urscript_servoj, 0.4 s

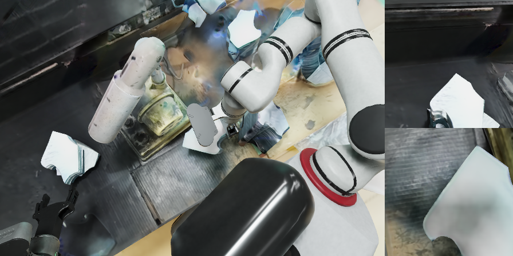R joints 52 75 -138 -125 -109 -88 202, 199 -183 126, -1 0 -100, 92 -40 -1, 45. L joints 2 -93 79 118 119 73 -166, 375 251 194, 61 -35 -71, -46 -89 5, 62. Camera 149 5 893, 14 -15 -98, -73 -69 0
servoj([0.9112, 1.3068, -2.4105, -2.1753, -1.8998, -1.5441, 3.5270]) # right
rq_move(72) # right
servoj([0.0414, -1.6288, 1.3825, 2.0617, 2.0688, 1.2676, -2.8900]) # left
rq_move(4) # left

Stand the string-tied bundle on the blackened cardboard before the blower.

servoj([1.1228, 1.6427, -2.4391, -2.0199, -1.9577, -1.6322, 3.6491]) # right
rq_move(255) # right
servoj([0.0414, -1.6269, 1.3809, 2.0616, 2.0670, 1.2705, -2.8900]) # left
rq_move(1) # left
